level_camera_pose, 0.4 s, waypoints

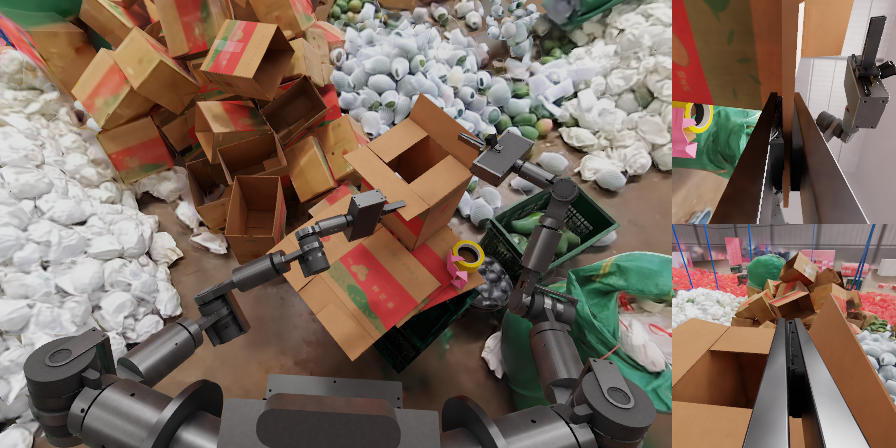R 369 864 772, -70 14 70, 70 -1 71, 0. L 193 976 613, 90 17 40, 14 -98 11, 3. Camera 2031, 1 87 49, 100 -1 0
R592716443430514570570499571000 L548744403590517540514402511003

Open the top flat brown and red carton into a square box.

R616721449430504571571500570000 L548744403590517540514402511000
